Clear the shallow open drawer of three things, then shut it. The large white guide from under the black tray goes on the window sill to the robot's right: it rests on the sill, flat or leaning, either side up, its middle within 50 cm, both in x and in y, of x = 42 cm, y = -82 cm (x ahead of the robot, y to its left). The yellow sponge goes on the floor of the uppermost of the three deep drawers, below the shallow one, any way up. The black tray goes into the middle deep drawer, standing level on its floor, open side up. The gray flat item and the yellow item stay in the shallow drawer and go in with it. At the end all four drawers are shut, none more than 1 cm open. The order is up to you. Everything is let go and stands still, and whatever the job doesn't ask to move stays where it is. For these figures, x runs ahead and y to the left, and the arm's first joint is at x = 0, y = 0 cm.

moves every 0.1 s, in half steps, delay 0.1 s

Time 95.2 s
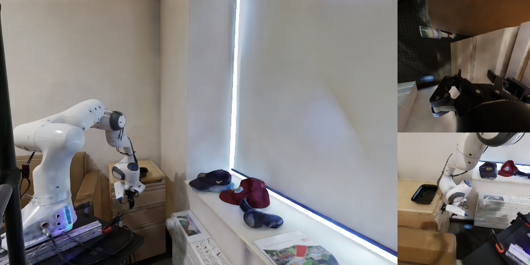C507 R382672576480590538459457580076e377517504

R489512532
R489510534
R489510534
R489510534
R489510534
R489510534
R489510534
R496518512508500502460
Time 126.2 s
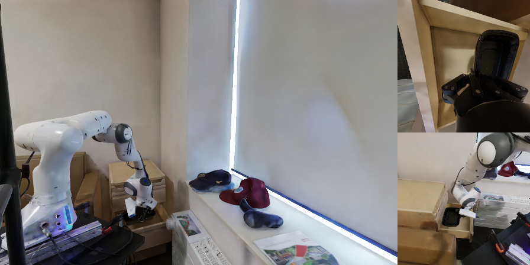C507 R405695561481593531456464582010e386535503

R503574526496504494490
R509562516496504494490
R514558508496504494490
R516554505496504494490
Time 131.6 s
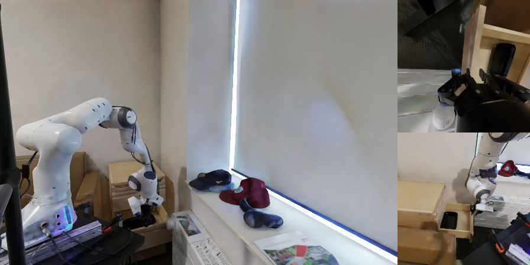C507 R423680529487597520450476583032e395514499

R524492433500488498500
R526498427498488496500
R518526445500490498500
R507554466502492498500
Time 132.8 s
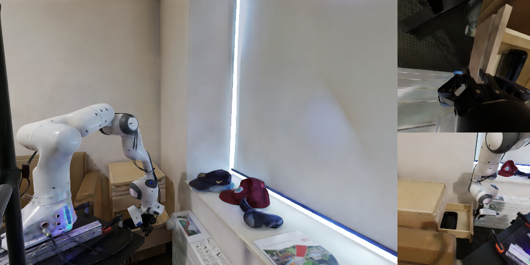C507 R424690524486597518444477580032e397523499

R456512571508504502500
R447512578512506504500
R443514580512506504500
R435514590514508504500
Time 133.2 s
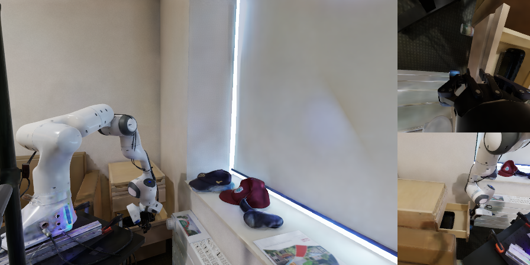C507 R419691532484596522446473580032e395524500

R431514596514508506500
R433512592514508504500
R431512594514508506500
R431512596516508507500
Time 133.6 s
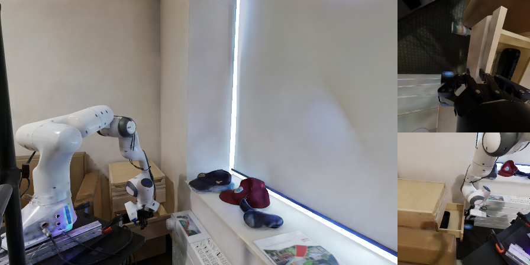C507 R412691542482594527450467580032e393526501

R437512590516508507500
R435510592516508507500
R433510596516508507500
R435510590516508507500
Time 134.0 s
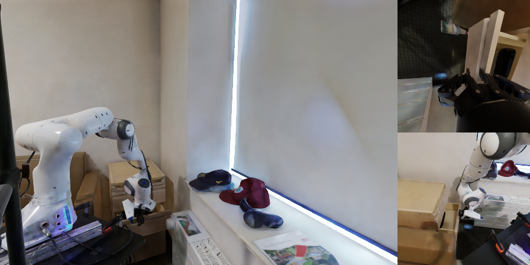C507 R404692553480592534453461579032e390529502

R433510594516508507500
R431510598516508507500
R439510586514508506500
R443510582512506506500
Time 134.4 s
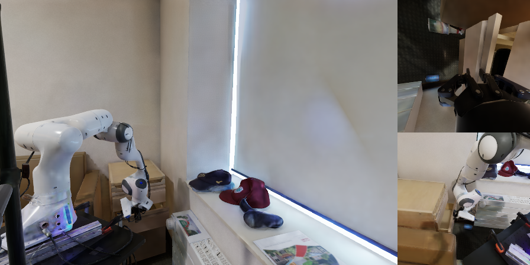C507 R396693564478589540457454578032e388532503

R445508578510506504500
R454508573508506502500
R458506567506504500500
R464506559
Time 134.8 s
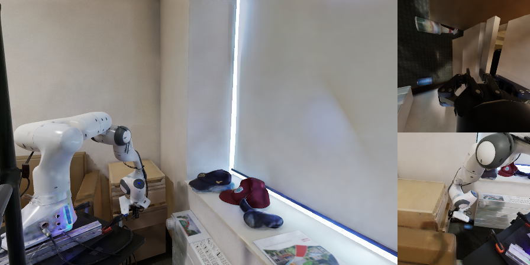C507 R390693573476587544460450577032e384536503

R470506551
R477506539
R481506535
R481506531
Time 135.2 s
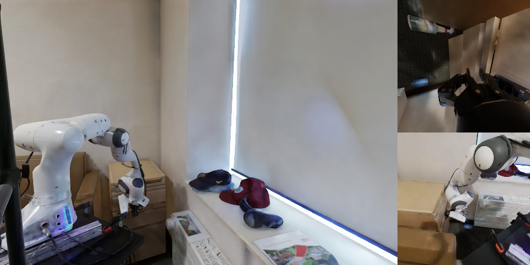C507 R387693579476586545460449576032e381539504

R483506529
R485506526
R485506526
R485506526
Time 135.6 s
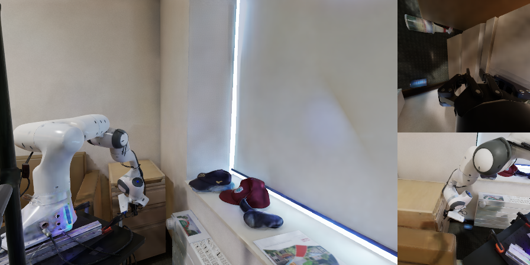C507 R386693581476586545460449576032e380540504

R485506528
R485506524
R489506518
R489504518
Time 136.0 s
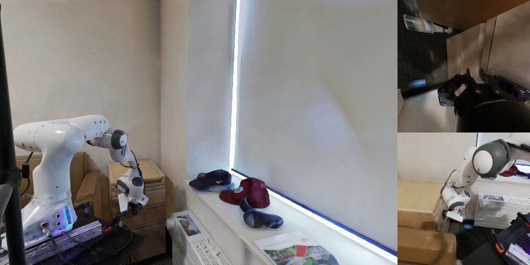C507 R385693583476586544460450577032e379541504

R489502518
R489502518
R489502518
R489500518
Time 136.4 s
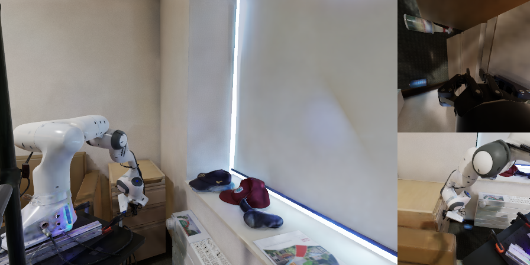C507 R385694582477587544460450577032e379541504

R489500518
R489498518
R489498518
R489496518
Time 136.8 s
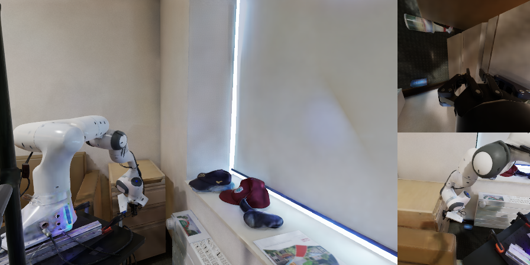C507 R385694582477587544460451577032e379542504

R489496518
R502494492502500502540
R517490465502500502540
R517488463502500502540
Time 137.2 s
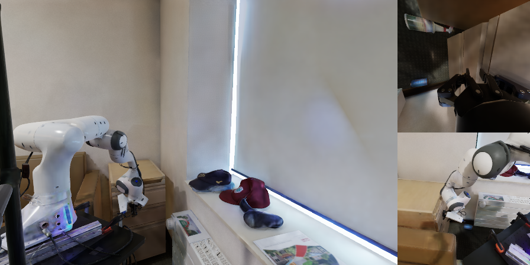C507 R385695582478587544460451577038e379542504

R530456439498500500540
R539426415492500498534
R541384405486498494526
R539352403480498491517
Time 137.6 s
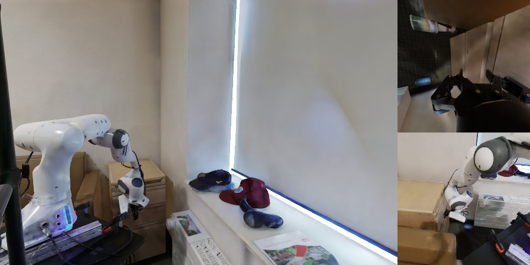C507 R389693577479588543460452579072e382538504

R525372421482498491509
R515364416480496493500
R513362406476498493500
R519354395472498491500
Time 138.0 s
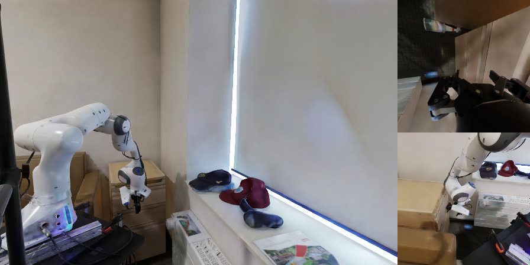C507 R395676571483591537458460581086e384520503

R515382408478500493500
R517374406478500493500
R513410418482500493500
R510438428486500496500
